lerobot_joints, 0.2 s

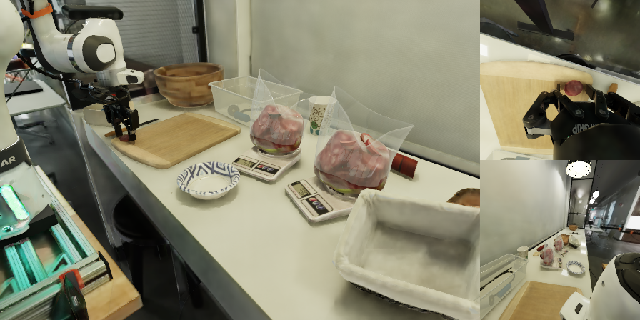R joints 46 21 -7 -148 5 168 22, 344 259 29, -1 -1 -100, -20 98 -1, 67. Camera 1 -667 416, 59 66 -47, 73 -68 -3
{"j1.pos": 45.6, "j2.pos": 20.8, "j3.pos": -7.4, "j4.pos": -147.6, "j5.pos": 5.4, "j6.pos": 167.9, "j7.pos": 21.5, "grip.pos": 75}

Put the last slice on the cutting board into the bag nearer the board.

{"j1.pos": 44.2, "j2.pos": 22.6, "j3.pos": -5.9, "j4.pos": -146.9, "j5.pos": 6.9, "j6.pos": 170.0, "j7.pos": 19.9, "grip.pos": 75}
